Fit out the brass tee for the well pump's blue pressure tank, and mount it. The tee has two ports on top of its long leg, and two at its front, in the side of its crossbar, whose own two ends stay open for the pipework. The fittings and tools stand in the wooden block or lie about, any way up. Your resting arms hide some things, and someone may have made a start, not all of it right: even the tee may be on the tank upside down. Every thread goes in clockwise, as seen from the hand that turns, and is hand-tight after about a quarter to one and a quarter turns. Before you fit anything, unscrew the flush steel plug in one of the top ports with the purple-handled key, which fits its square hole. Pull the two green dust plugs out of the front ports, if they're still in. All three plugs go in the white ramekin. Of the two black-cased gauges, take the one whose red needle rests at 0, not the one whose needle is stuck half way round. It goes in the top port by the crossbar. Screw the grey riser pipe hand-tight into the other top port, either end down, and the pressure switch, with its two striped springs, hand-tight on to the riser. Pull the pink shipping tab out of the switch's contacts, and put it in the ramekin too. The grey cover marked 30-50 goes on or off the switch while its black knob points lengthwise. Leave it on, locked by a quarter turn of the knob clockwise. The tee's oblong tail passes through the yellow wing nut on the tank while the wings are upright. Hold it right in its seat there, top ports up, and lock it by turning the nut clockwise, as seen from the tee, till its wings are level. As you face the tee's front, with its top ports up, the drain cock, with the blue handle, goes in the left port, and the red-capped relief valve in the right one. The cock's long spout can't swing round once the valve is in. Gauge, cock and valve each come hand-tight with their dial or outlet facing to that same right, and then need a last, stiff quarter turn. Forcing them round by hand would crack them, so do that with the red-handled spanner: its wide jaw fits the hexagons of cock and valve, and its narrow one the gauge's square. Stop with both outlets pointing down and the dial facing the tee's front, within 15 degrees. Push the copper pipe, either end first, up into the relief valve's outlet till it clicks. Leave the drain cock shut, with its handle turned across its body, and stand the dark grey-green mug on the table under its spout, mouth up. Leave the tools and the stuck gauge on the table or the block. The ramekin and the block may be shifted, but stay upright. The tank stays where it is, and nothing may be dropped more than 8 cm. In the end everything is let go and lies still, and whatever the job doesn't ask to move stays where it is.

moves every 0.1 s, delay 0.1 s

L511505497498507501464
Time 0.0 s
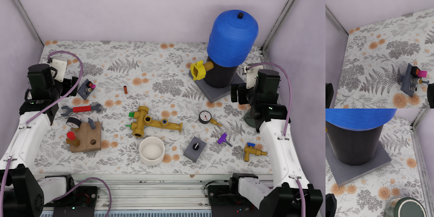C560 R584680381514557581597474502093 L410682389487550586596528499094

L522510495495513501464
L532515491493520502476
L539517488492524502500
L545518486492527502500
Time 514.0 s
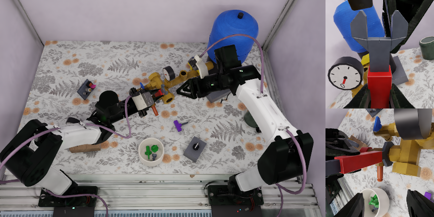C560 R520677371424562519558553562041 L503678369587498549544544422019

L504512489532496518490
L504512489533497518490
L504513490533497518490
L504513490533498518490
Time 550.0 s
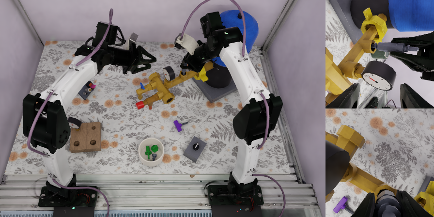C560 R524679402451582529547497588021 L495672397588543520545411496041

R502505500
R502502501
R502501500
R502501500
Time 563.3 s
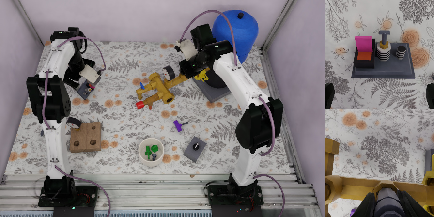C560 R525687402470585542582500558021 L420718407497600502459501409092

R508493502503536501490 L502503498
R507493502504535501490 L502503499
R504493501504529501490 L502503499
R502492501505524501490 L502503499
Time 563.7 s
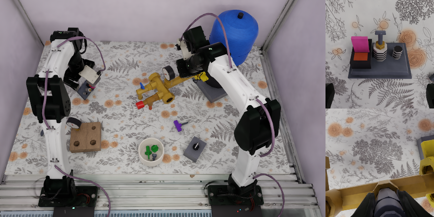C560 R526687402482586548594501535021 L420718406497600501459500409092

R502492502505518500490 L502502500
R501492502505513500490 L502501501
R501492502505509500490 L502500502
R501492502505508500490 L502500502
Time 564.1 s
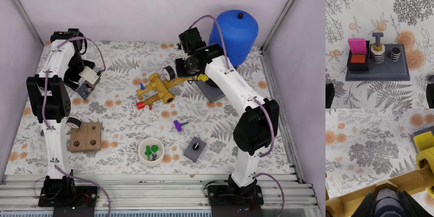C560 R526687401487586550597501523021 L420719406497600500459499409092

R501492502505507500490 L502500502
R501492502505506500490 L502500502
R501492502504505500490 L501500502
R501492502504504500490 L501500502
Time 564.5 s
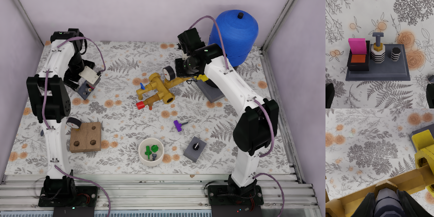C560 R526687401489585551598501520021 L420719406497600500459499409092

R500492502504502500490
R500493502503501500490
R500493502
R500493502
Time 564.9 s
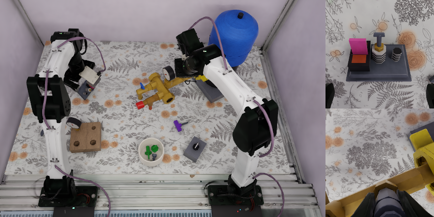C560 R526687401491585552599500516021 L420719406498600500459499409092

R500493501
R500493501
R500493501
R500493501
R500493501
R500493501
R500493501
R500494501502499500514 L502500503502501501500
R500494501502499500511 L503502505504502502500
R497494502502496501510 L503505503503502503500
R495504502499494499500 L501507499502501503500
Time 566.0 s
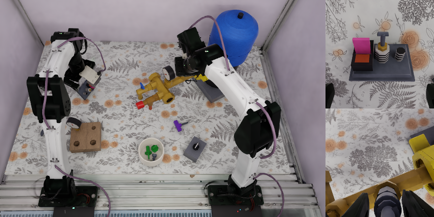C560 R526681401488582557598502518032 L420720407498600502459501409092

R495525504494489496500 L500505498501501503500
R496538504491484494500 L499503499502501503500
R500540503490480493500 L498500500502500503500
R504541502490479493500 L497501499502500503500
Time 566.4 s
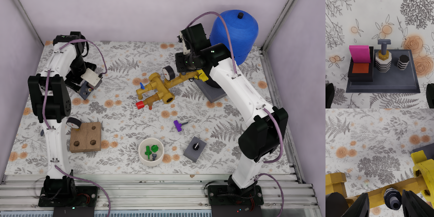C560 R523675401481577561596502528032 L421724407498600501459500409092

R507542501489481493500 L496501499502500503500
R507543500489482493500 L496502498502500503500
R504543498489483494500 L496501499502500503500
R503543497489483494500 L495500500502500503500
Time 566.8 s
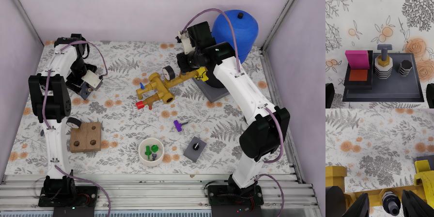C560 R523675402473577558590498545032 L421726407498600501459500409092

R503543497488484495500 L495500501503500503500
R504543497488485495500 L495503500502500503500
R504544495487483495500 L495506498
R502545492487480494500 L495506499501500503500
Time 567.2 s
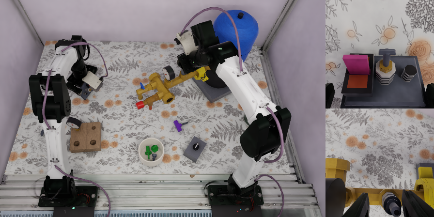C560 R523675402466577555582495557032 L421729407498600502459501409092

R503545491486476494500 L495507498
R503545491486473494500 L495508498
R504544491485471494500 L494509496
R503545493485470494500 L495507496499500503500
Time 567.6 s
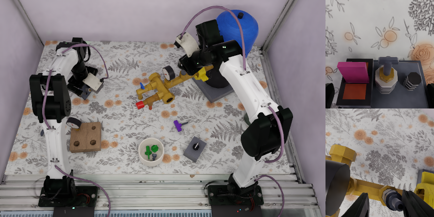C560 R523674400458577548568491573032 L421731407498600502459501409092

R502549492484469494500 L495504496
R502551490483469494500 L495501497
R502549492483471495500 L495501497
R503546494483472496500 L495501497
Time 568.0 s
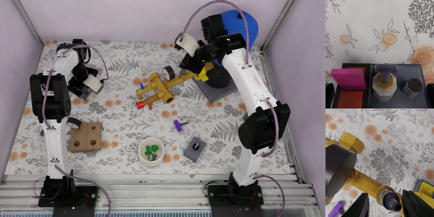C560 R523674400451579537545487588032 L421733407498600502459501409092

R503544497484478497500 L495501497
R503545498484484498500 L495501497
R503545498484489498500 L496501497
R502544498483493499500 L497501497
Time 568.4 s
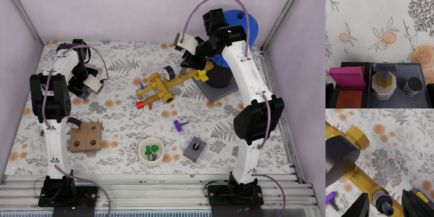C560 R523674401447580529526483595032 L420733407497600502459500409092

R503543499483496499500 L498499498
R504545498482498499500 L499498499
R505545498481499499500 L500497500501500500460
R504545498482500499500 L501497500501500499460
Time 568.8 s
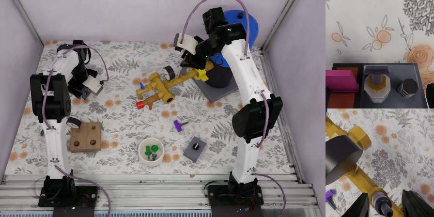C560 R522673402446580528521481596032 L420733406495600501459499409086

R504545499482500500500 L501497500501500499460
R504544498482500499500 L501497500501500499460
R502538497485500499500 L501497500501500499460
R500529497489500499500 L501497500
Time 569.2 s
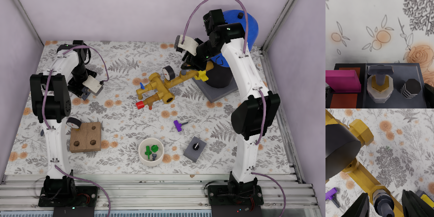C560 R524679402446582520522490597032 L420734406495600501459499409080

R498515498495500499500 L501497500
R499505498 L502498501
R499503499 L502498500
R500503499 L501498500
